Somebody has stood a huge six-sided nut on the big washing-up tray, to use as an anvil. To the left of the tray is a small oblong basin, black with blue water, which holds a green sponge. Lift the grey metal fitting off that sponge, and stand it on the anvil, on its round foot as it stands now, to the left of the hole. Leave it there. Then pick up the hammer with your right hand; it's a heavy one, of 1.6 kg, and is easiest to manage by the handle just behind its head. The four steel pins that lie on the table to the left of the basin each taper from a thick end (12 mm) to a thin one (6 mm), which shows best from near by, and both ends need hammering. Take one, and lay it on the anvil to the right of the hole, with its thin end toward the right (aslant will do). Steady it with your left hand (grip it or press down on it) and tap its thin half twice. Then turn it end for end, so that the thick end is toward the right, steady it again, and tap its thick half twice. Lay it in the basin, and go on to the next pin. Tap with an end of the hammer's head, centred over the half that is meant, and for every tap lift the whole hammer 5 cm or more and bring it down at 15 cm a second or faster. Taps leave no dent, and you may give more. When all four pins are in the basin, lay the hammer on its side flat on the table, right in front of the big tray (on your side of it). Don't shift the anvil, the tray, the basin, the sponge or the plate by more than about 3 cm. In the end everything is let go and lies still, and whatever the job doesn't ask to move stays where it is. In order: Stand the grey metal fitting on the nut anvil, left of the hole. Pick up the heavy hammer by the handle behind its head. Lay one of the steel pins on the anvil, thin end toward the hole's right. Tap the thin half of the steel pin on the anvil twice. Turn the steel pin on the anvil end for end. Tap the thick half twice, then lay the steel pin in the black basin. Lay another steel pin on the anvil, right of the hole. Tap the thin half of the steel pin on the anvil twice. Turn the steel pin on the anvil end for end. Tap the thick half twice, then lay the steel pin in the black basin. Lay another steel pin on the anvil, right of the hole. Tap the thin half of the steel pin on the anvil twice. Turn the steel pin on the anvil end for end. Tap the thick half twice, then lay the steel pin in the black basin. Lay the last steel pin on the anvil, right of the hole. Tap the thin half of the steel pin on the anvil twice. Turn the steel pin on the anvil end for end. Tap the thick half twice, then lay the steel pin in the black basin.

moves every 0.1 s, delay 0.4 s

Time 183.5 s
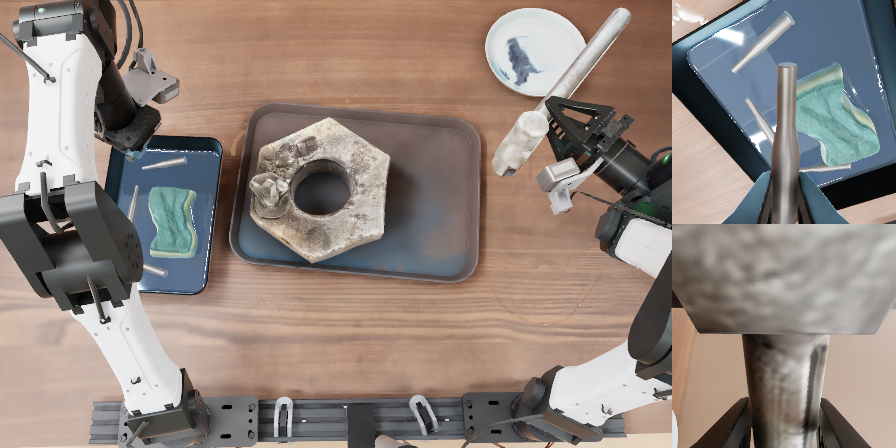C573 R577674350430498571500400498031 L431695342498599487585495448012

L526494505499528500490
L526495506500528501490
L526495506500528501490
L526494506500528500490
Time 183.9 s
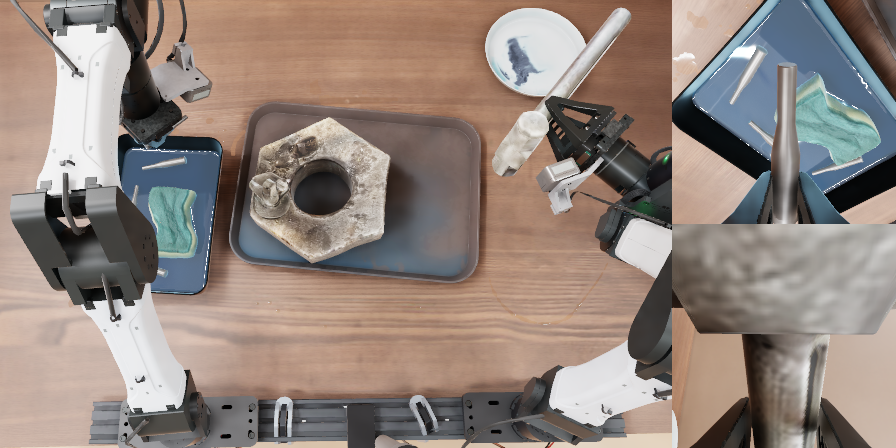C573 R577674350430498571500400498031 L439692345494599489567496426012

L526494507501528500490
L527495506501528499490
L528495506501528499490
L530496506502528498490
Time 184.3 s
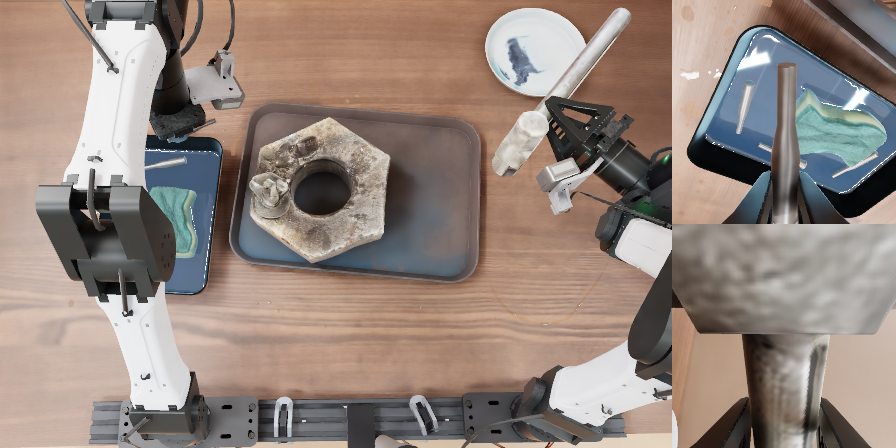C573 R577674350430498571500400498031 L448692347489599490544496410012

L532496507502528497490
L534496505502528495490
L536497504502527494490
L538497503502527491490
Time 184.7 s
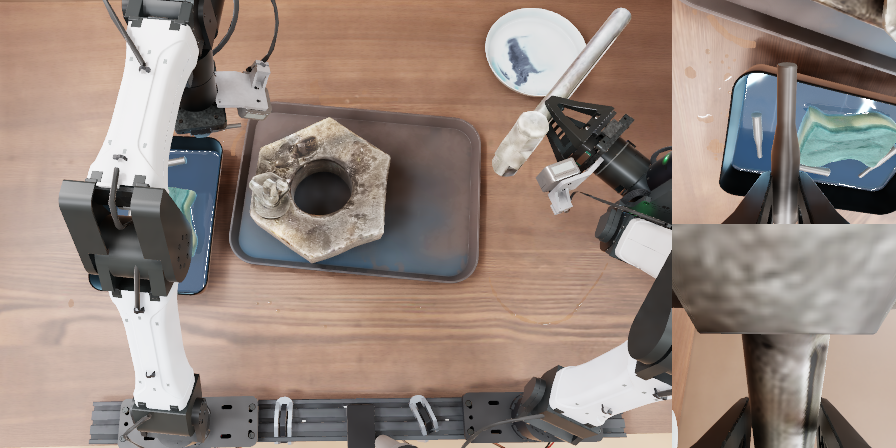C573 R577674350430498571500400498031 L456692349486599493518496402012

L542497502502527489490
L545499500501526488490
L548500498500525488490
L551502496499522488490
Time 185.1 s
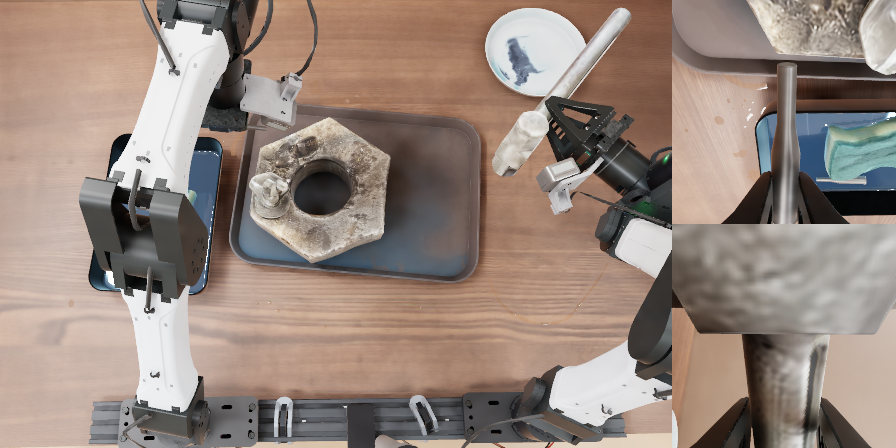C573 R577674350430498571500400498031 L465692351487599498494497400012

L552502497499520489490
L551502496500515490490
L550503495500511491490
L550503493500506493490
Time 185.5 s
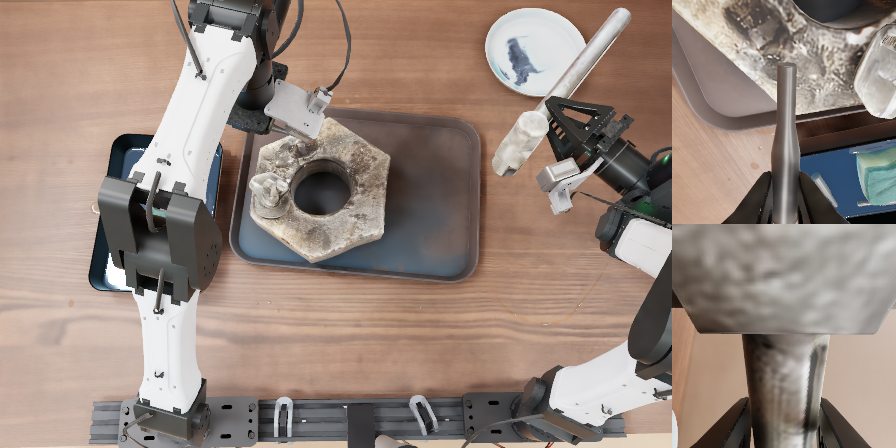C573 R577674350430498571500400498031 L477693351494600502468500405012

L547504493500503494490
L535501494500500495490
L530500495499499495490
L527498496500498495490
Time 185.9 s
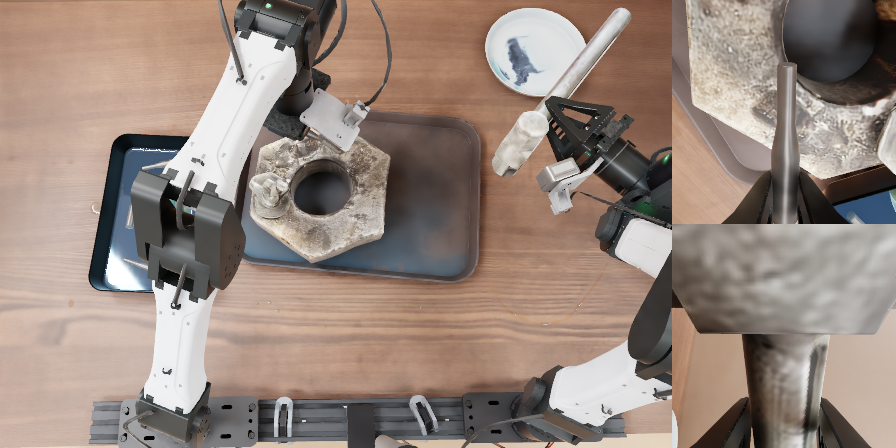C573 R577674350430498571500400498031 L493696350501600501451501413012

L526499495499498496490
L525499493499498496490
L520501494499498496490
L515502495498498497490
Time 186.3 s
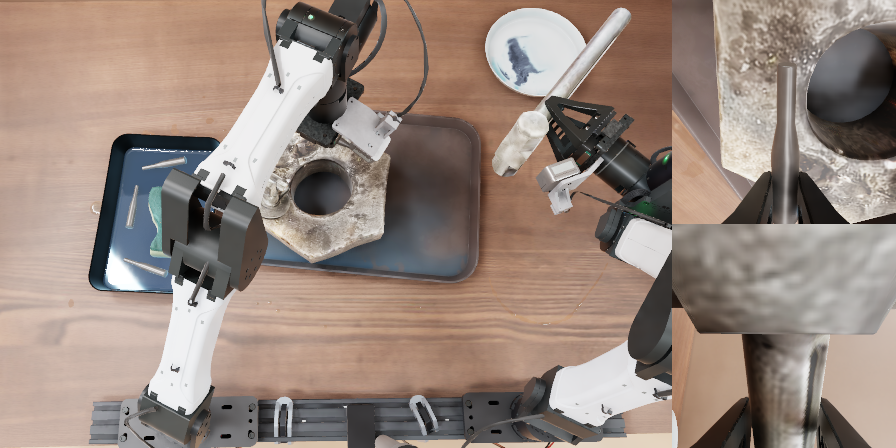C573 R577674350430498571500400498031 L503699349502600502448502415012

L512503496497498497490
L512504496497499497490
L511503495497499497490
L512501494497499497490
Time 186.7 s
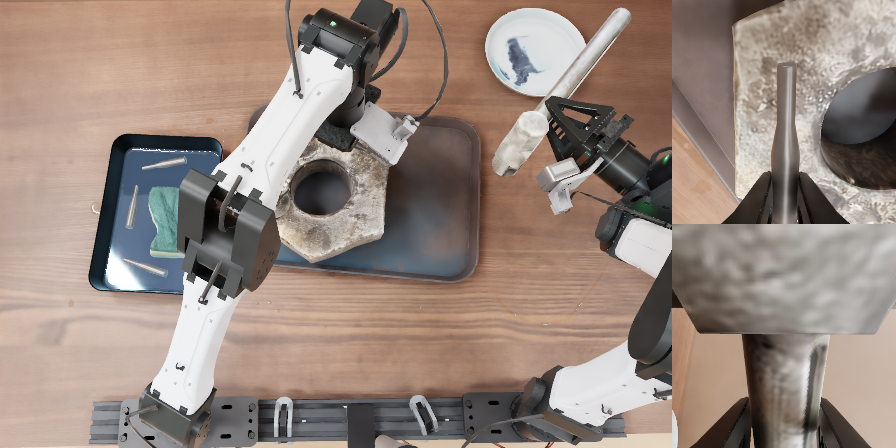C573 R577674350430498571500400498031 L509701348502600502449503414012

L511498494498499497490
L510497494498499497490
L508495495499499497490
L507495495499499497490
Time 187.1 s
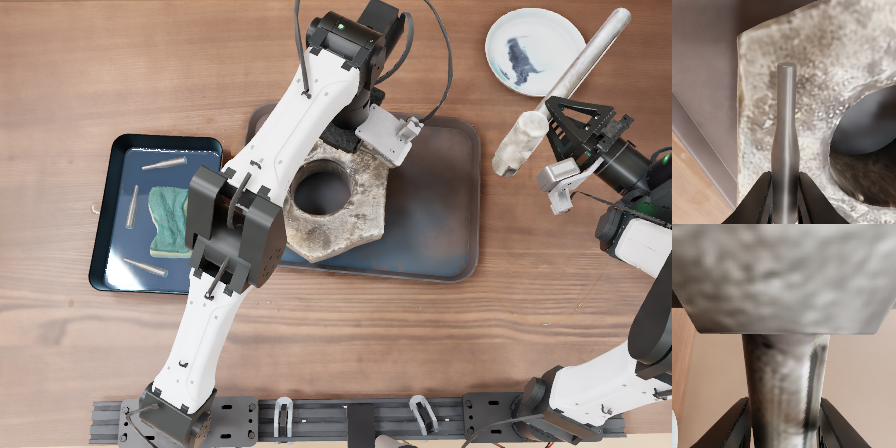C573 R577674350430498571500400498031 L511704349501600500449501414012

L506495495499499497490
L506495495498499497490
L506495495499500497490
L505495497
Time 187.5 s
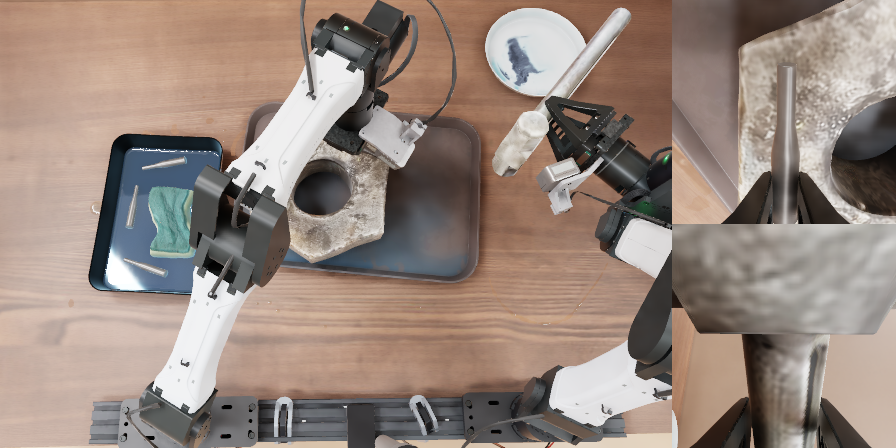C573 R577674350430498571500400498031 L512705349501600500449500414012

L503496498
L501496499
L500496500
L499496500
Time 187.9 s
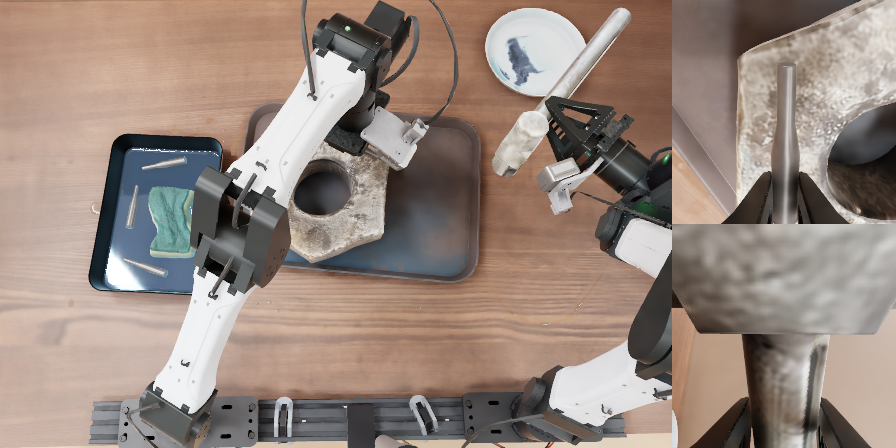C573 R577674350430498571500400498031 L513704348502600499450500413012

L499496500
L499497500
L499497500
L499497500
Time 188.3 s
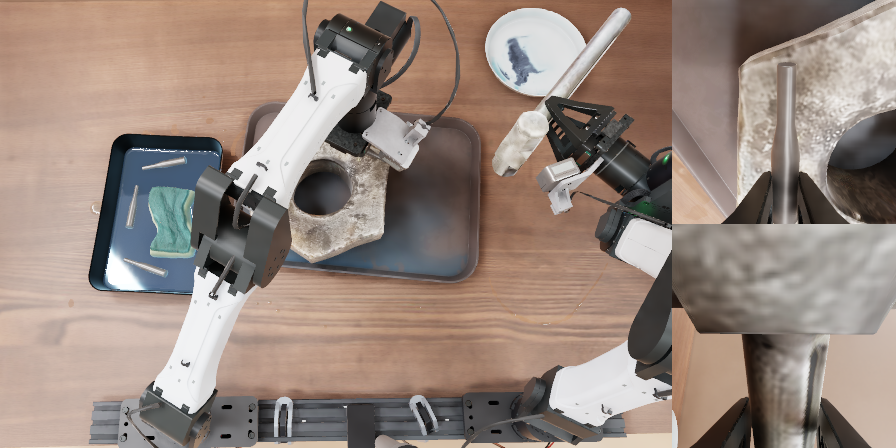C573 R577674350430498571500400498031 L513704347503600498450500414012

L499497500
L499497500
L499497500
L499497500
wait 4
L498506501499500501490
L497511501
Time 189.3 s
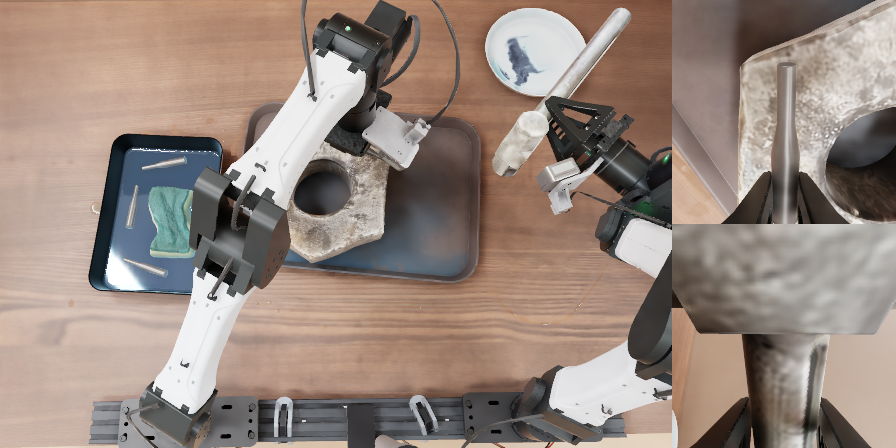C573 R577674350430498571500400498031 L513703347504600498450500414012

L497516501497500502490
L497519499496500502490
L498520500496500503490
L499524499494500503490
L499526499494500503490
L499527500494500503490
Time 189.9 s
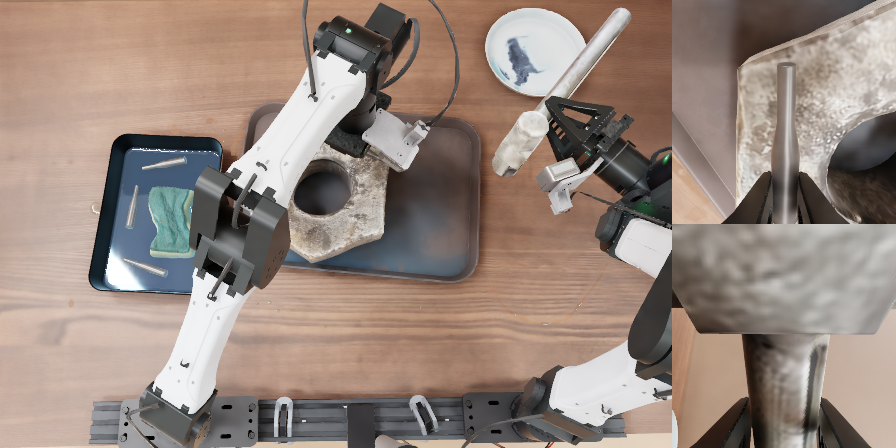C573 R577674350430498571500400498031 L513705347503600498450500414012

L500523501495500503490
L500520501496500502490
L501518502497500502490
L501518502497500502490
L500515501497500502514
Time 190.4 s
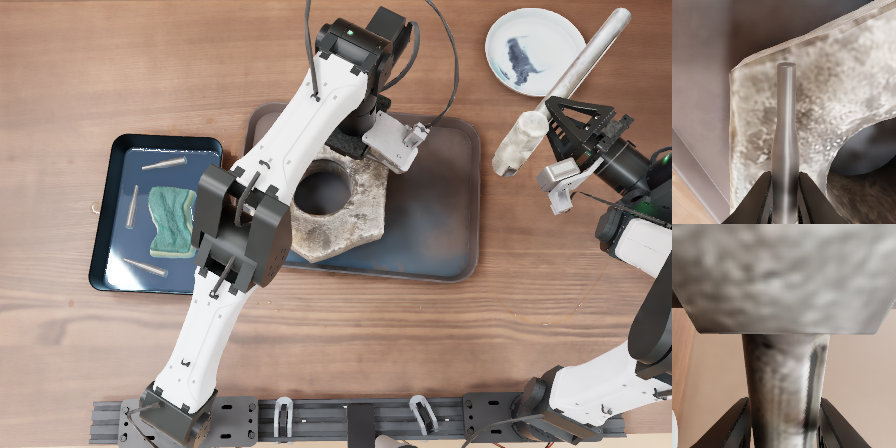C573 R577674350430498571500400498031 L513707347502600496450498414012

L500513502497500502514
L500511502497500502512
L501510503
L501499503500500500500
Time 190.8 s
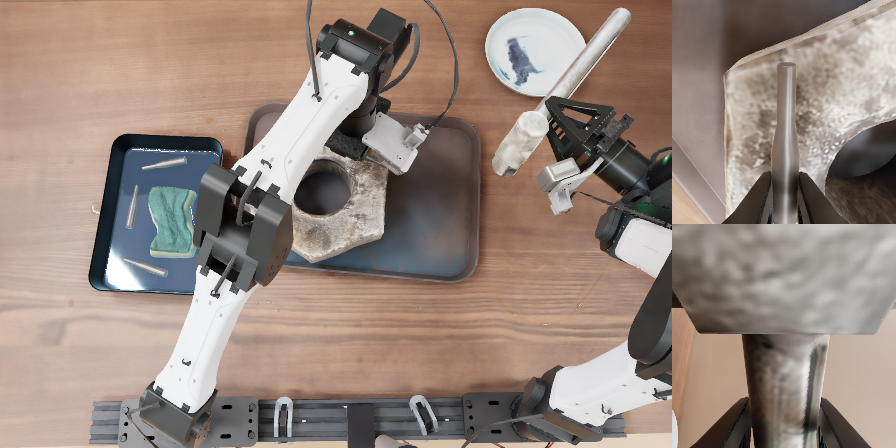C573 R577674350430498571500400498031 L513708346502600495450497414012

L500487503503500498500
L500486502503500498500
L499481501501497493500
L499480501498494488500
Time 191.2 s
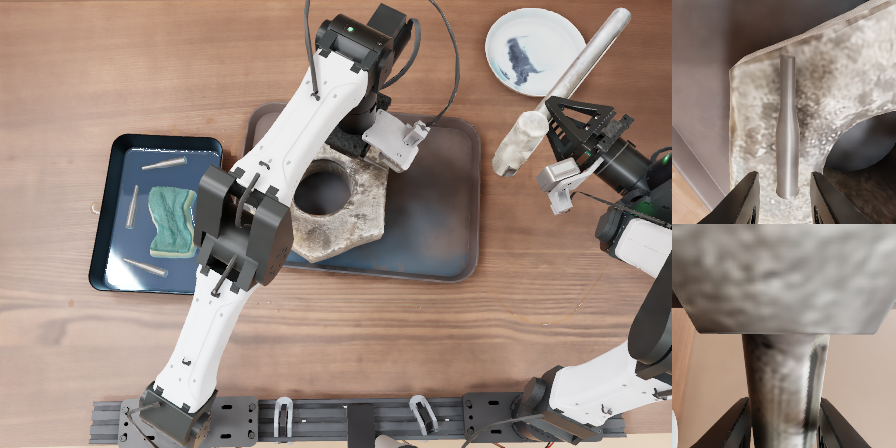C573 R577674350430498571500400498031 L513705347502600496450497414025

L498489500493491484500
L497499501490488482500
L500505499487476487516
L503505496485464493516
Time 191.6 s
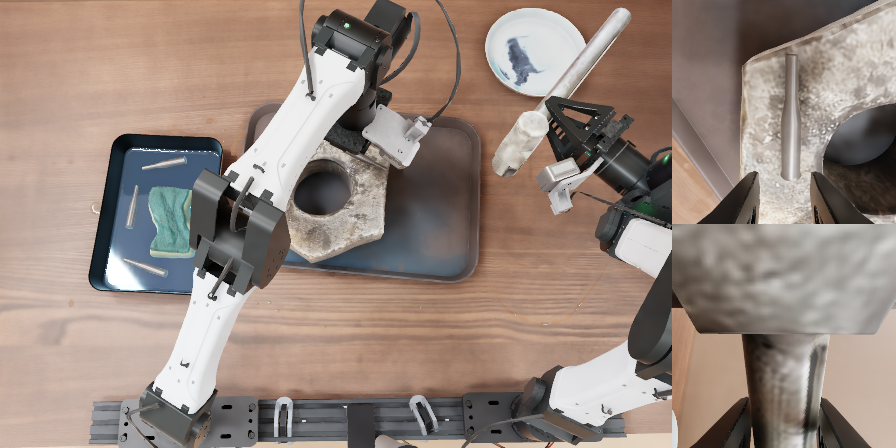C573 R577674350430498571500400498031 L514701347506600498450501413025

R493499501500499500490 L505503497483447498508
R486499503500498500490 L504504497480435501500
R475498505501497500490 L502504498478426502500
R464497507501496500490 L502505499477422503500
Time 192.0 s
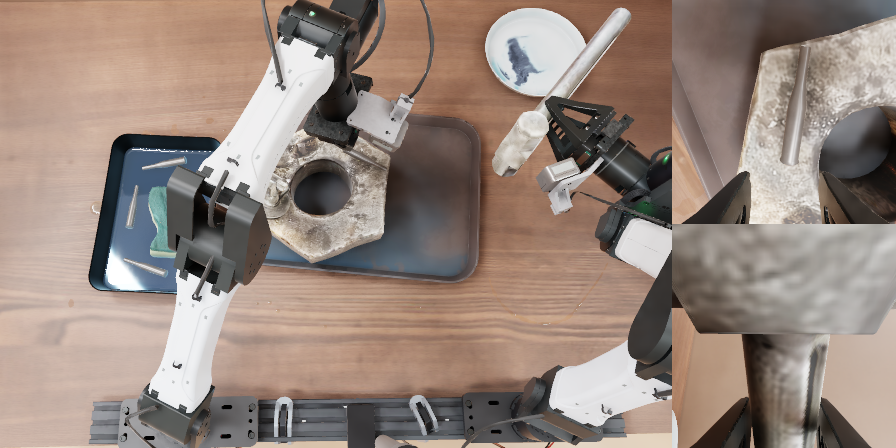C573 R577674350430498571500400498031 L512698348520598494465501406037

R458497508501496500490 L502504499477420504500
R459496508501496500490 L502502500477419504500
R462495510501498500490 L501503500477419505500
R464494512501499500490 L501502500477418505500
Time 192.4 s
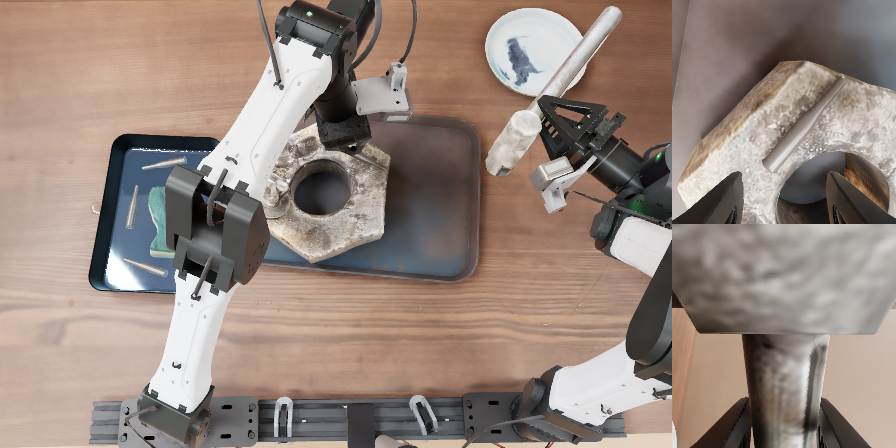C573 R573674350428498569501400498031 L512699348524597491525485404041

R464492514503499499490 L500503501477418505500
R463489515504499499490 L499503500477418505500
R462487516505498499490 L499503500477419506500
R465486518506498499490 L500503500479423506500
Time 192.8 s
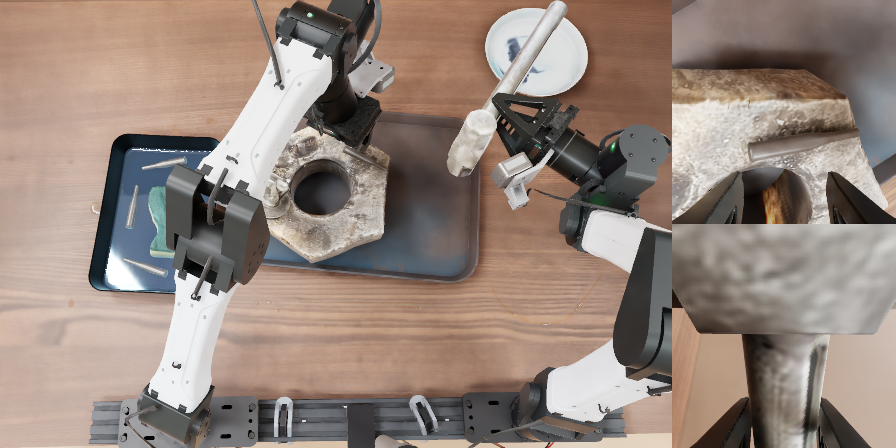C573 R558675351422499563501400500031 L512700348526596490584472454041

R476487517506499499490 L500502501484441504500
R481491516506501499490 L499502501487452504500
R483494515505502499490 L499502501489462503500
R483494515505502499490 L499502501491468503500
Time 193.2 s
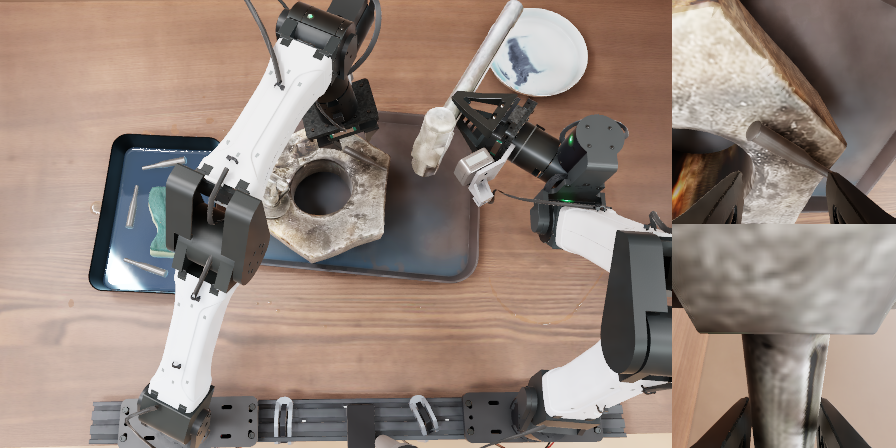C573 R546676352420501560502400503031 L511700347528596491594475523041

R483492514506501499490 L499502501493473502500
R487489513507500499490 L499502501494479502500
R489488513507500499490 L499502500496486502500
R489487512507500499490 L499502500497492501500
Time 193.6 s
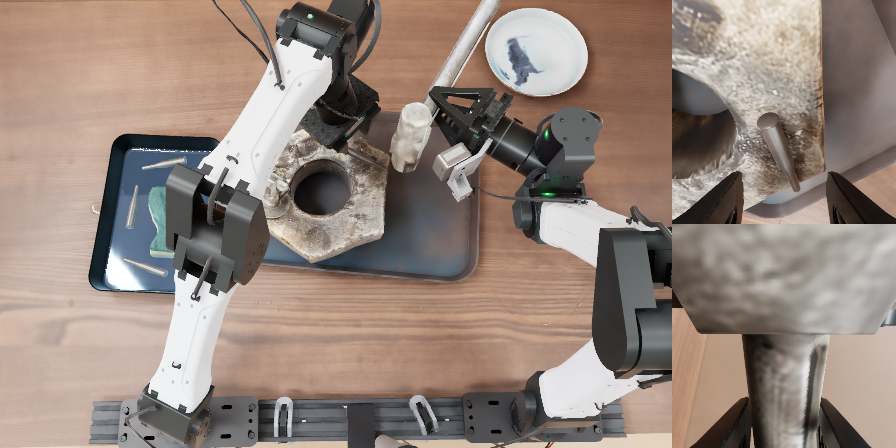C573 R537676354419501558501400504031 L511700347528596493567486573041

R488488512508500499490 L499502500498496501500
R488488511508500499490 L499502500499497501500
R488489510508500499490 L499502501
R490487510508500500490 L499502500
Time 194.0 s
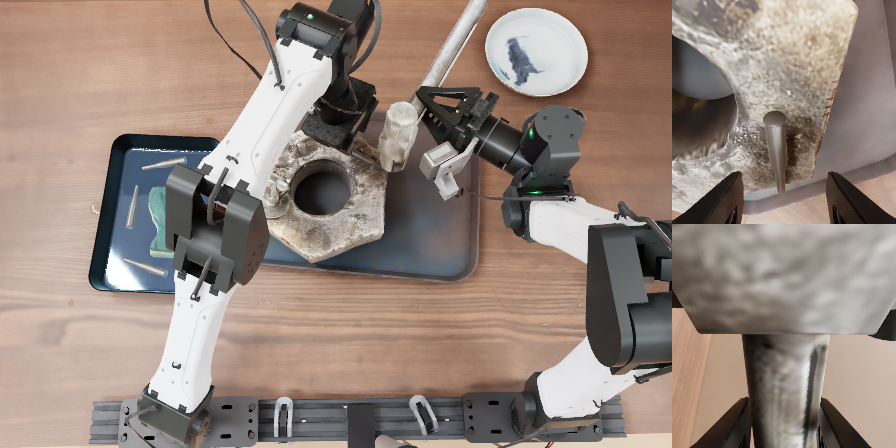C573 R534677355418502558501400505031 L511700347528596494552490585041

R493485510508500500490 L499502500
R495484509508499500490 L499502500
R496483509508499500490 L499502500
R496483509508499500490 L499502500
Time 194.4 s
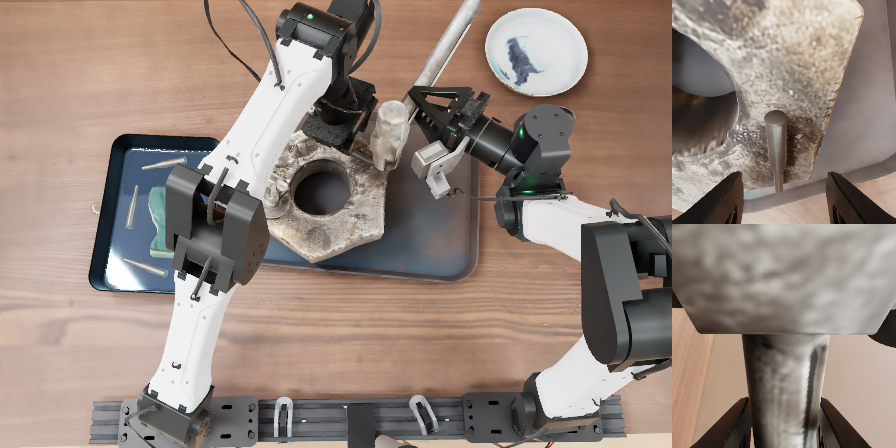C573 R531678356419503559500400505031 L511700347528596494549491587041

R496483509509499500490
R496485507508499500490
R497490503505499499490
R498497501
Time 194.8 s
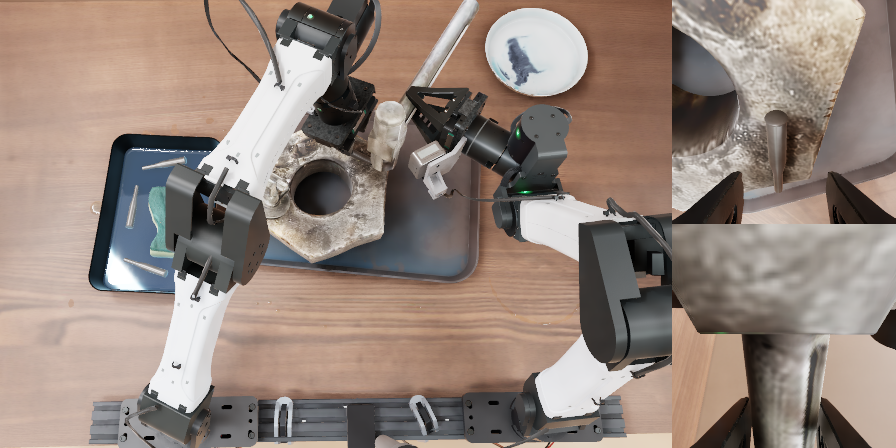C573 R531678356419503559500400506031 L511700347528596494549492587041

hold
hold
hold
hold
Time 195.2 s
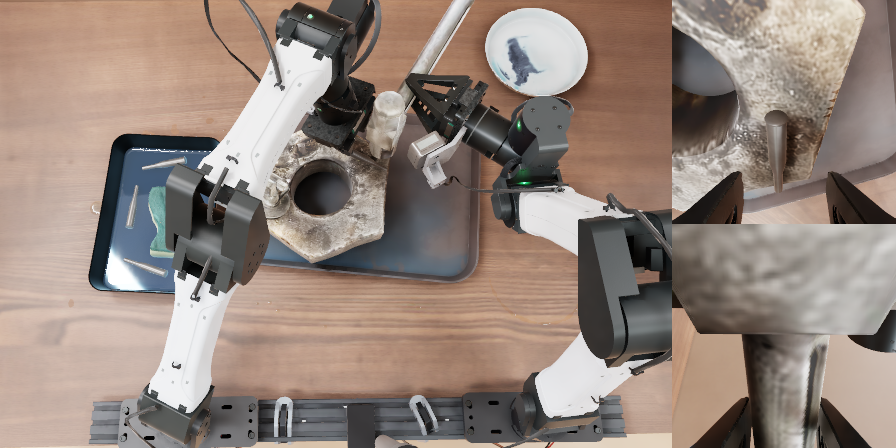C573 R530674358419499559500400498031 L511700347528596494549492587041

hold
hold
hold
L501507500499500501485
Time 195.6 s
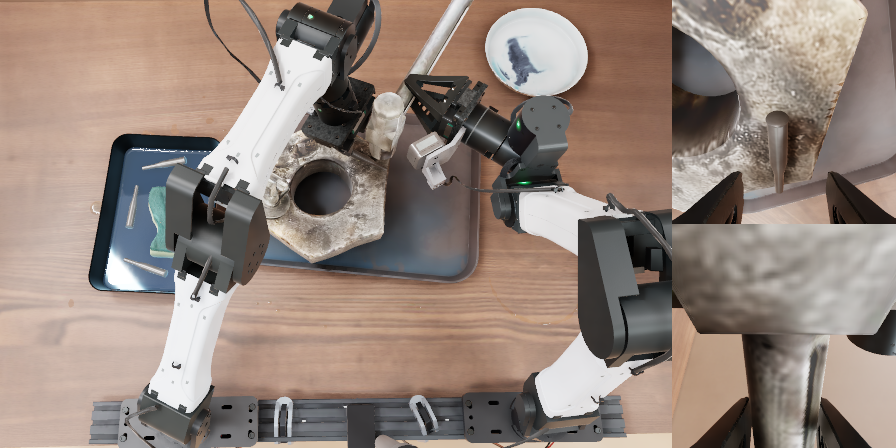C573 R530674358419499558499400498031 L511701347528596494549492587041

L502514499497500502485
L502521499496500502492
L503528499494500503500
L502534499493500504500
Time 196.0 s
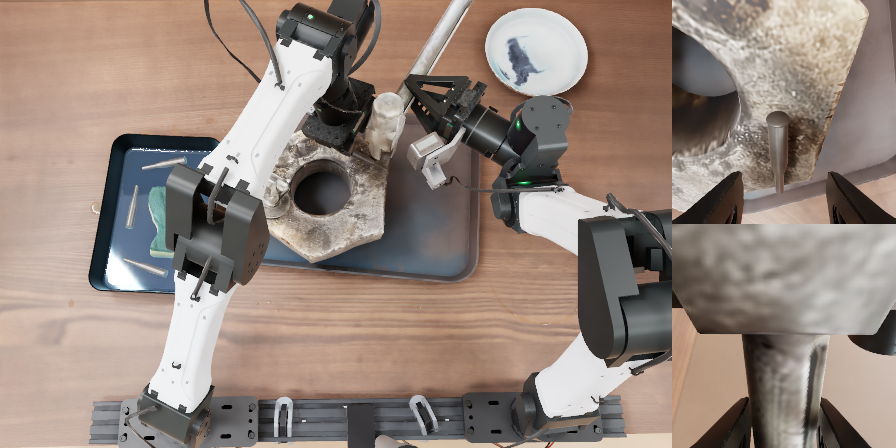C573 R530674358419500558499400498031 L511701347528596493549492587037

L502536498493500504500
L502528500495500503500
L502521500496500502500
L502519500496500502500
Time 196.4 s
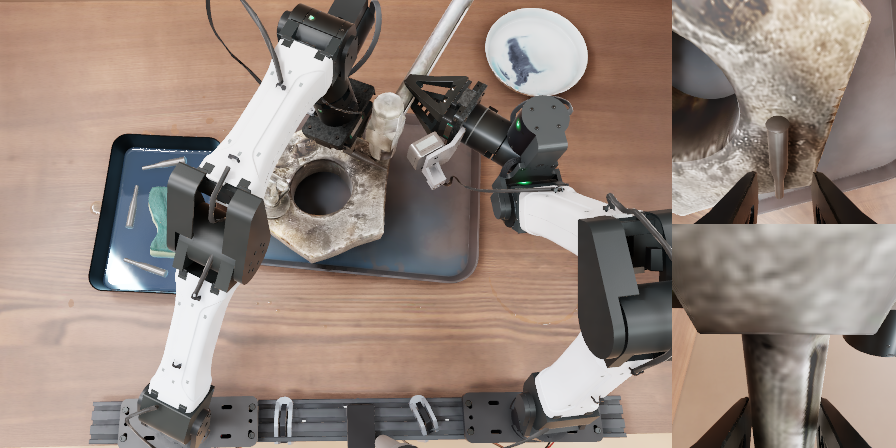C573 R530674358419500558499400498031 L511703347527596492549494587027

L503517500497500502500
L503514501
L503513501
L503513500
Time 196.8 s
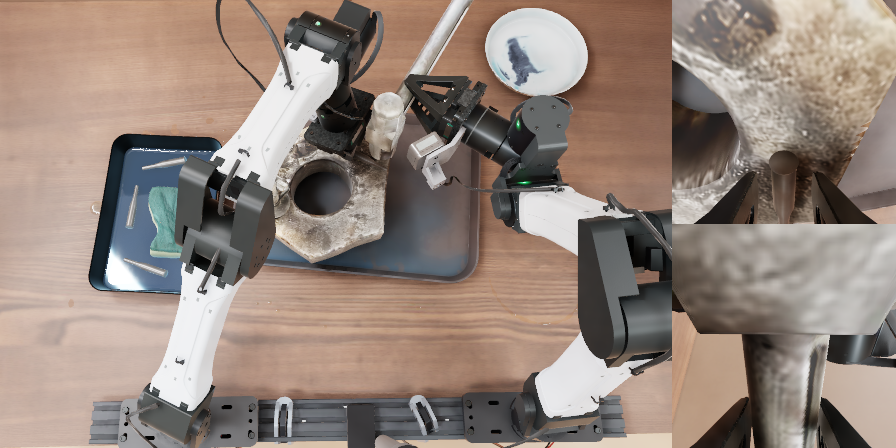C573 R530674358419500558499400498031 L511708347524596488549498587027

L503513500
R501494499498500500490 L503514500
R501488499495500499490 L503514500
R502479498497500499490 L502514500498500501473
R502465496 L502514500498500501474
R502471495509500501490 L500513497496500501488
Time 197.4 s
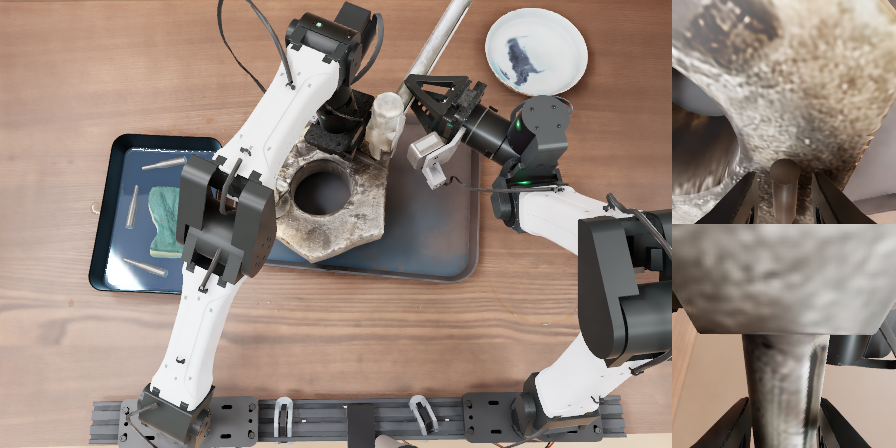C573 R530675358419500558499400499031 L511709346524596488549499587026

R501484496512499502490 L500513497496500501488
R501506495509499501490 L500514497497500501488
R501532494 L500514497497500501490
R502559493497499500490 L500514497497500501490
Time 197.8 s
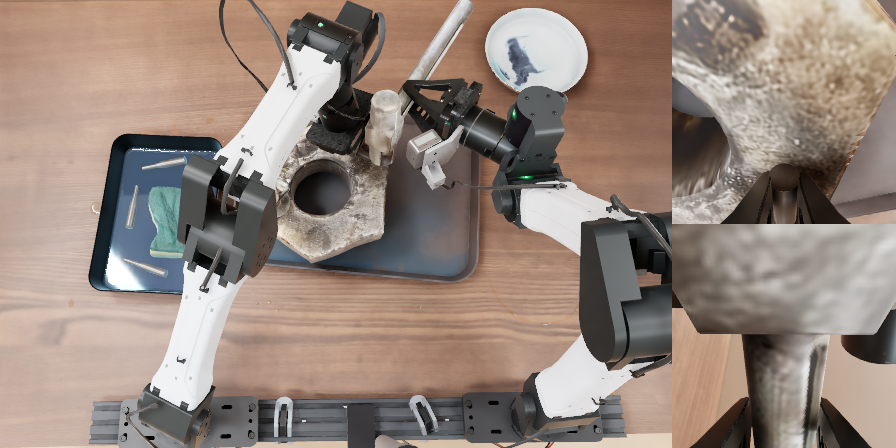C573 R530679359419509558498401513031 L511709347524596489549498587013

R503574492495500500490 L500514497497500501490
R504577491492501496490 L500514497497500501490
R504575491490502492490 L500515497497500501490
R504537490491503494490 L500515497497500501490
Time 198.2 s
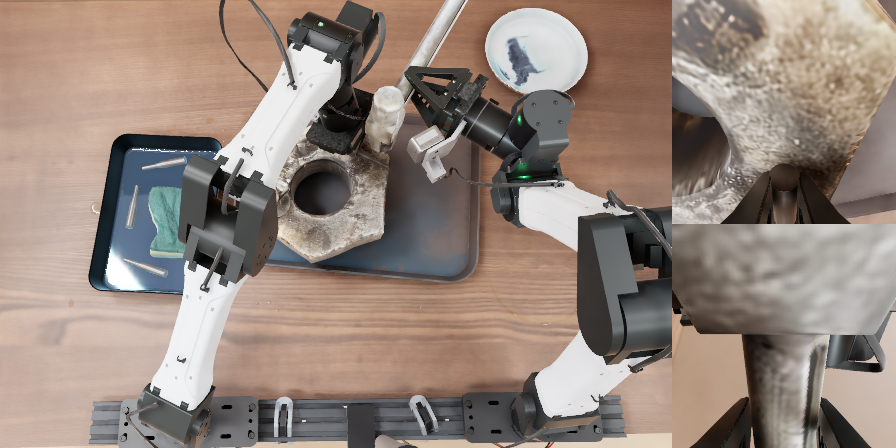C573 R529671360418497558500400494031 L511709347524596489549498587013

R504505489493502496490 L500515497497500501490
R504496489493502496490 L500515497497500501490
R504480488497501498490 L500516497497500501490
R503464487 L500516497497500501490
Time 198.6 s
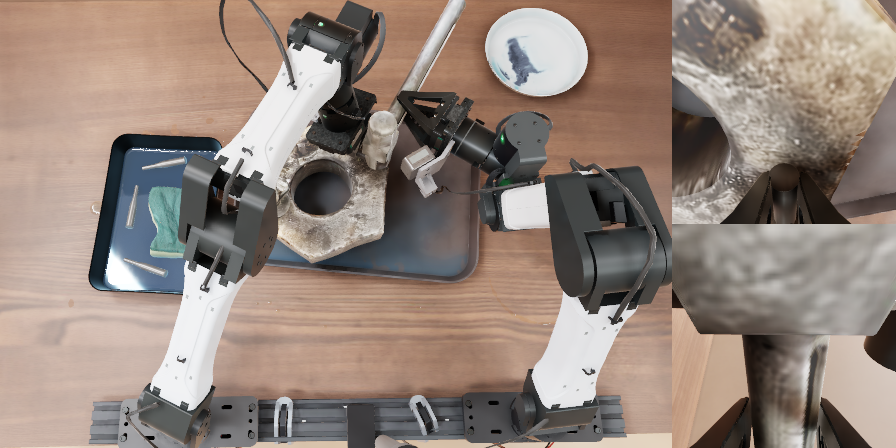C573 R529689360417498556499400495031 L511709347524596489549498587013

R503454488503500501490 L500516497497500501490
R503442489505500502490 L500515497497500501490
R503436491505500503490 L500515496497500501490
R502439493505500503490 L500515497497500501490
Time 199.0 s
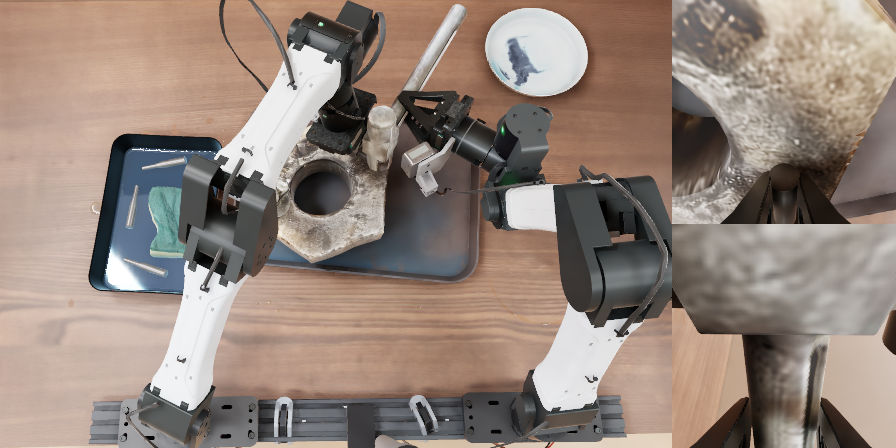C573 R529689361418506558497400506031 L511709347524596489549498587012

R502466495506500503490 L500515497497500501490
R502493495506500503490 L500515497497500501490
R502520495503500502490 L500514497497500501490
R502544494497500501490 L500514497497500501490
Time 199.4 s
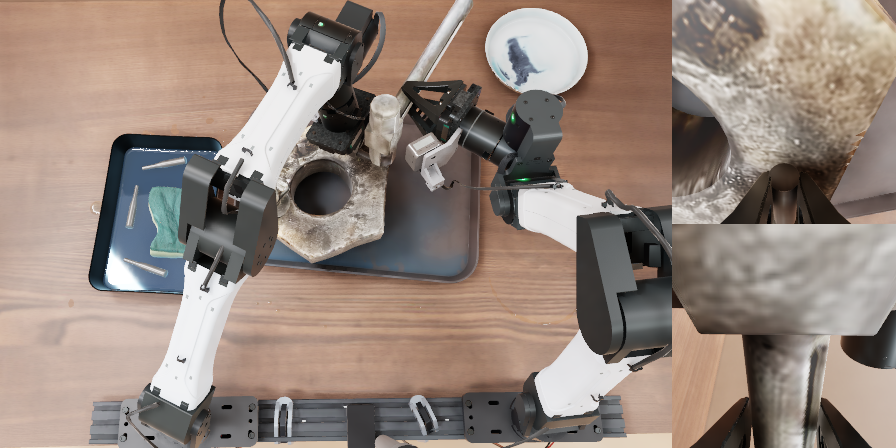C573 R530679359419508558496400509031 L511709347524596489549498587012

R502567493493500500490 L500514497497500501490
R504578491492500501490 L500514497497500501490
R504578491491501497490 L500514497497500501490
R504573491489502493490 L500514497497500501490
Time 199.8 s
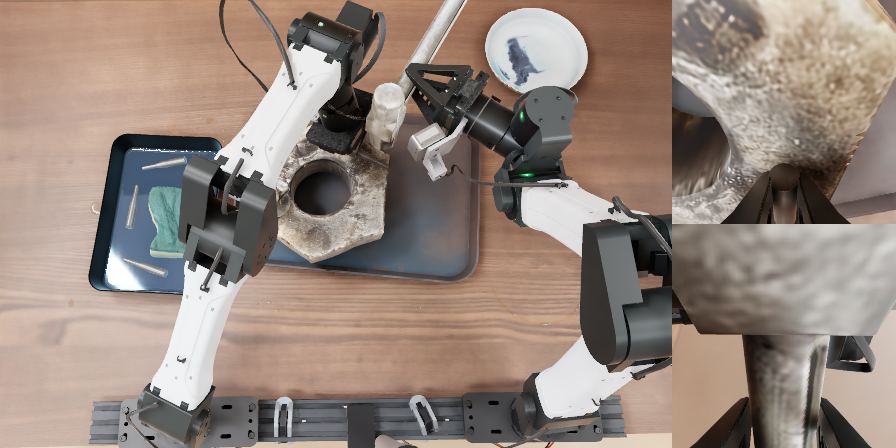C573 R529670360418496558499400492031 L511709347524596489549498587012

R505535490490503494490 L500514497497500501490
R504506489493503496490 L500515497497500501490
R504496489493502496490 L500515497497500501490
R504480488497501498490 L500515497497500501490
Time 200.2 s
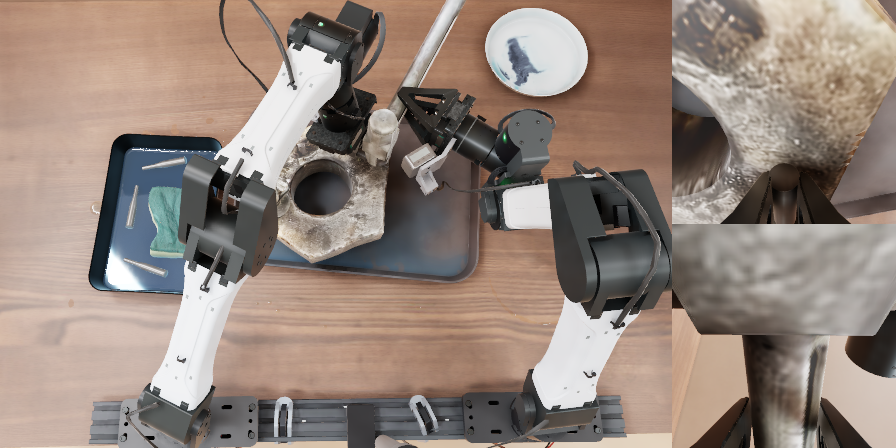C573 R529687360417496556499400492031 L511709347524596489549498587012

R503464487500500500490 L500515497497500501490
R503454488503500501490 L500515497497500501490
R511457488505501502490 L500515497497500501490
R519466488506502502490 L500516497497500501490
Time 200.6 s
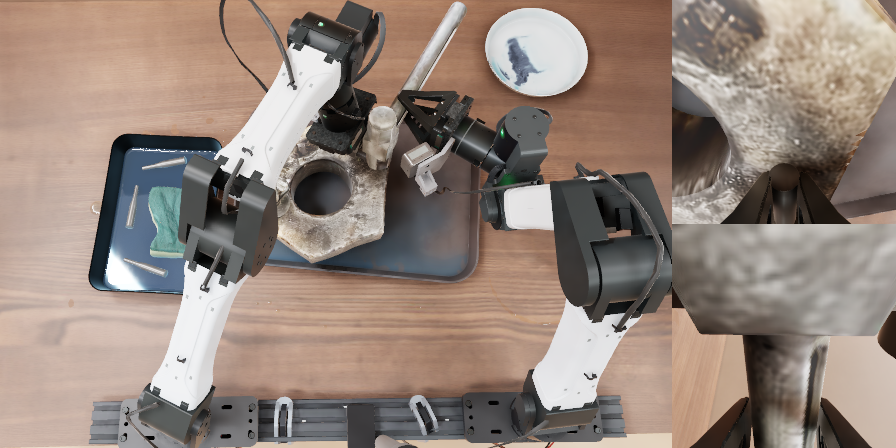C573 R529690361418504558497400503031 L511709347524596489549498587012

R530478487504502502490 L500514497497500501514
R540488485502504502490 L500512496497500501514
R546493483500505502490 L500509497497500501512
R546495480499505501490 L502507501
